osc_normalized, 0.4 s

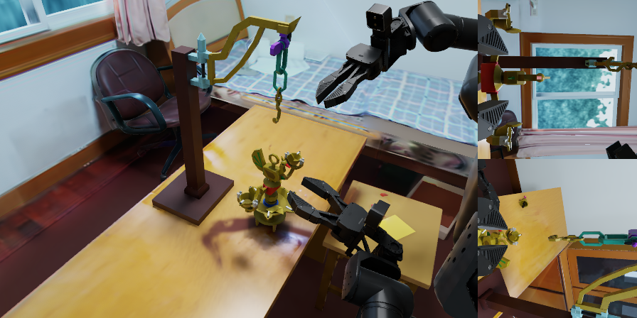R 389 -150 363, 31 85 -42, 94 -34 0, 21. L 377 -22 176, 98 -10 18, -11 -99 0, 61. Camera 149 592 760, 43 -66 -61, -84 -55 0

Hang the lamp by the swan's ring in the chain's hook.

[0.000, 0.000, 0.000, 0.000, 0.000, 0.000, 0.61, 0.169, -0.017, 0.026, -0.002, 0.013, 0.002, 0.08]
